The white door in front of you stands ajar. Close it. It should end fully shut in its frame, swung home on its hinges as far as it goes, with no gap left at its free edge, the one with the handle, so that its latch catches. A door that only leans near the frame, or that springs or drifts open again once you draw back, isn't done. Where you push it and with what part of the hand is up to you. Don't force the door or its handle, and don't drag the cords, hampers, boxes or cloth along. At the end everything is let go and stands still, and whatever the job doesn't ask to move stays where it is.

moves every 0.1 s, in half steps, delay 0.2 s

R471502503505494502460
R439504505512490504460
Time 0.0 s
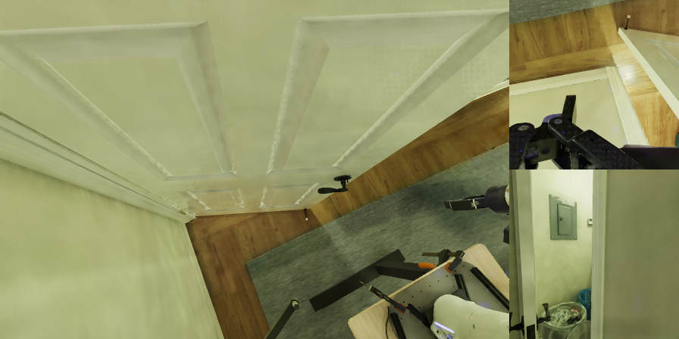C572 R658697284491599512402494480088e689595166

R413508509515486505460
R398510509517486506460
R394510511517488506460
R420510511513492505460
R421510513513492505460
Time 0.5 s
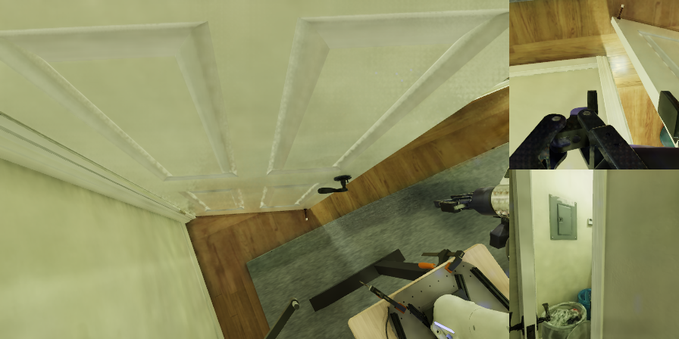C572 R644697285488597519405495470046e689595167

R417510519514492507465
R404510519516490508474
R420510515512492508484
R417512519514490507494
R414510522514490507500
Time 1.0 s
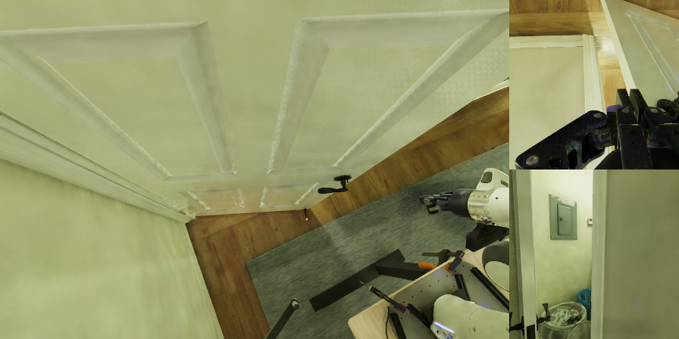C572 R630699287484595527408495462000e688593172

R403510527516488508500
R418510522511490506500
R414510528511490506500
R411506536514490507500
R401506543516488508500
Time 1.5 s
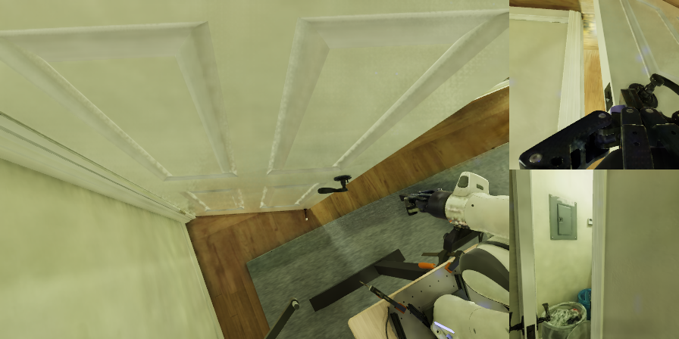C572 R616700289478592534411496454000e684591179

R416508537513490505500
R416510543511490506500
R413508552513490505500
R406506562516488507500
R428506551510492504500
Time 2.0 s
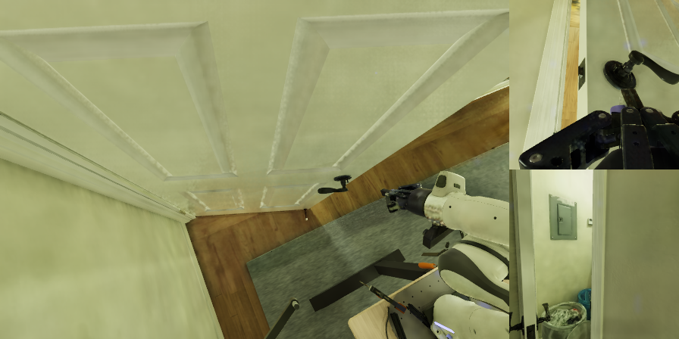C572 R602701295472587540415497447000e677590189

R437508562513492505500
R440506576515490505500
R452504567513492505500
R461504570508494503500
R469502573505496502500
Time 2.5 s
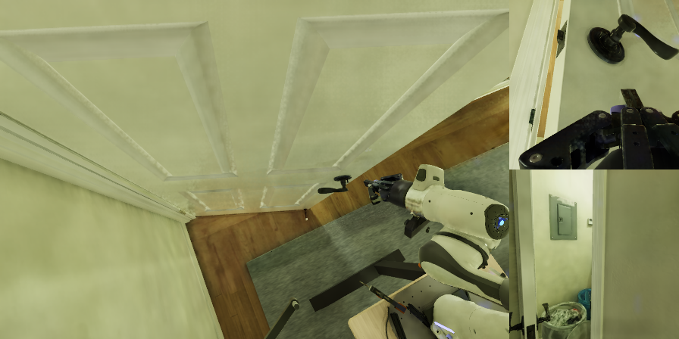C572 R591702303467583545419499441000e670590199

R478498584504500500500
R484498593
R486500603503504501500
R487502611502506499500
R490500603502506499500
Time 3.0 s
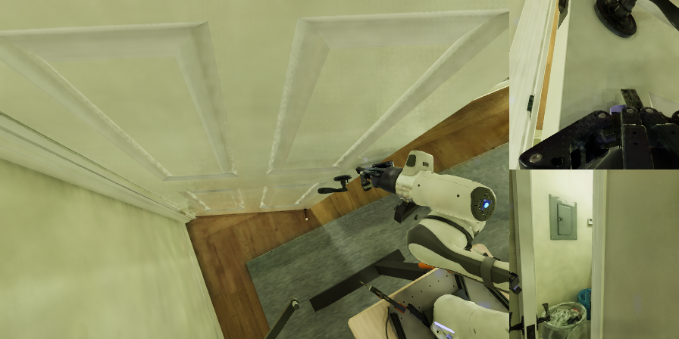C572 R587702314466582546419499442000e665592209

R488502609
R486502609501504497500
R484502599501504497500
R481502603
R478502606501504497500
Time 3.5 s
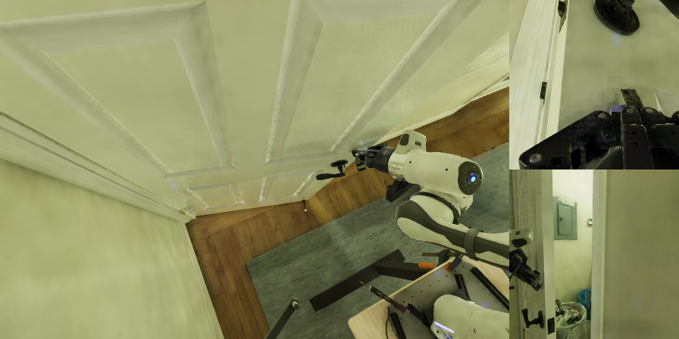C572 R585702330468582548416499446000e661596219

R480502599
R478502604500502496500
R475502607500502496500
R476500600
R474500606501502497500
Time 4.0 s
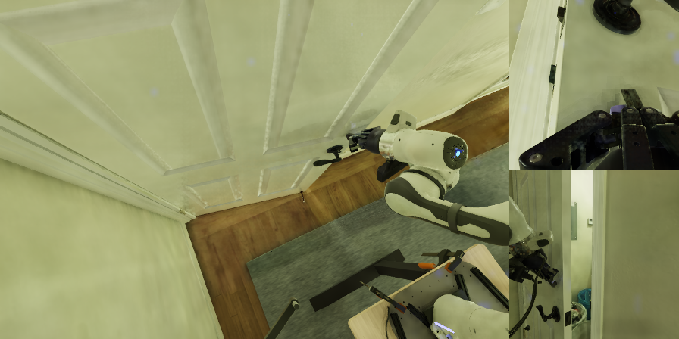C572 R582702345469582548414499448000e656601228

R472502606
R476502594
R475502588503500497500
R479502580
R481500570
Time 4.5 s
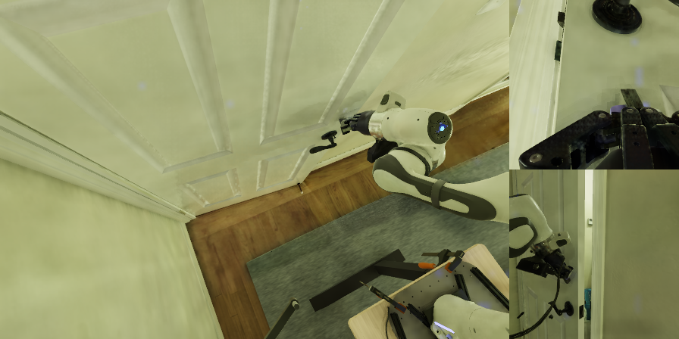C572 R578702359470582549413498450000e652608237

R486498555
R487498548
R491498542
R492498540
R494498539500498496500
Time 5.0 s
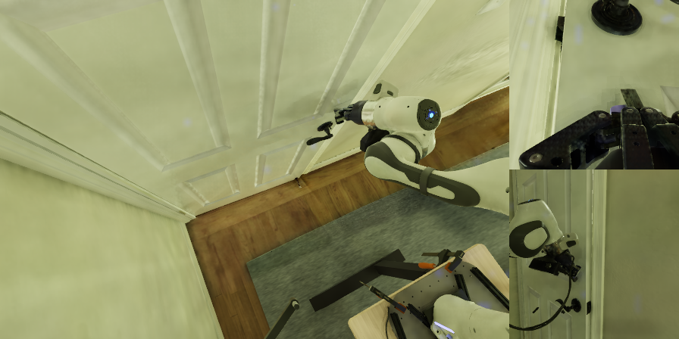C572 R574703367470582549413498451000e649613242

R495496536
R494496537
R494496539
R494496539
R496496534
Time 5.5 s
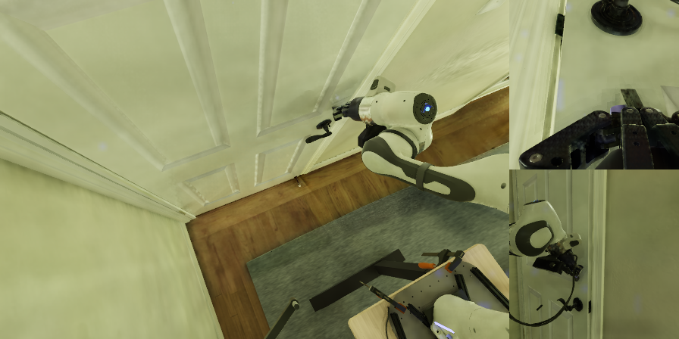C572 R573703370471582549413498451000e648615244

R499496529
R501496523
R501496519
R503496518
R504496516
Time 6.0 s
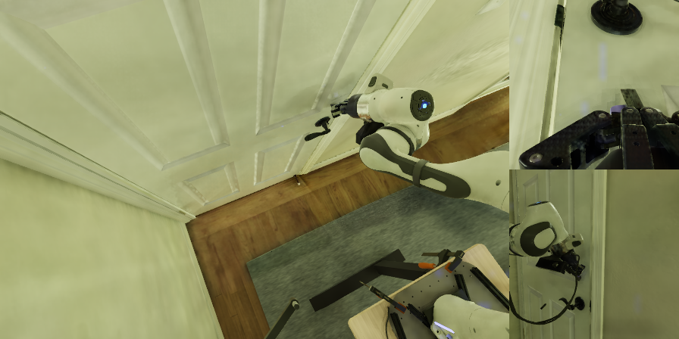C572 R572703372471582549413498451000e648617246

R503496514
R502498510
R500500506
hold
hold
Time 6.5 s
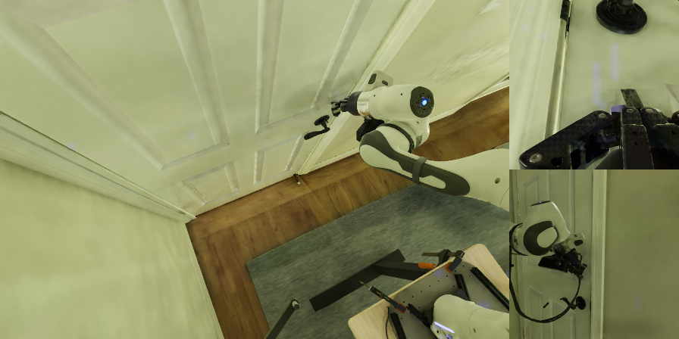C572 R573702374472582549414500450000e648617247

hold
R507482484503502501540
R514462466503502501540
R528432437503502501540
R541406410501502502540
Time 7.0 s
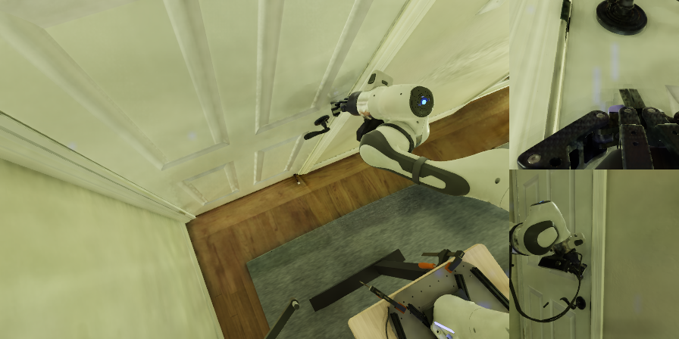C572 R573702373472582549414500449013e649616245

R548400390501502502540
R552406378498502501540
R542442397496502500540
R531474418494504500538
R523498439494504500529
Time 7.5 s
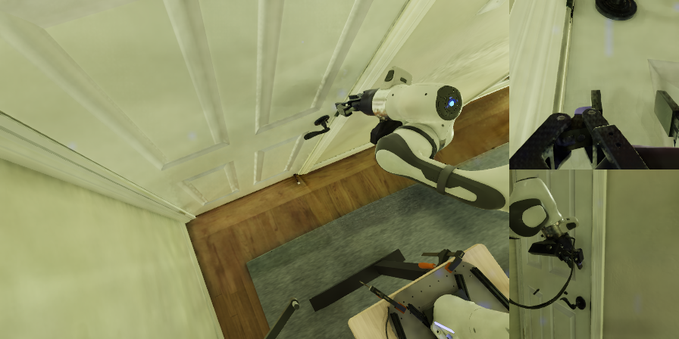C572 R577685364471581551414501449059e653607236

R516510455494504500520
R510510461494504500510
R508504467
R507500469
R507500475
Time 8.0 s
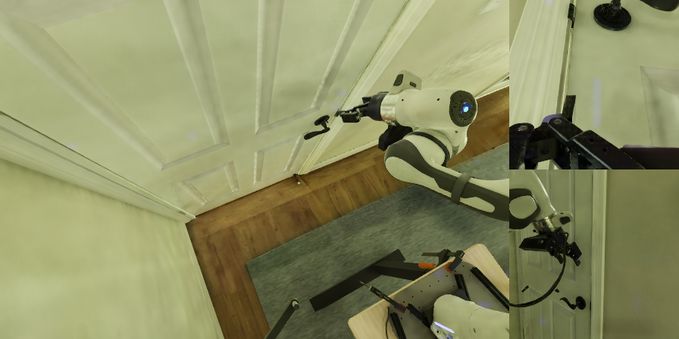C572 R579684360471582550414501449089e655603231

R507502484
R504502494
hold
R500502504
R498502505
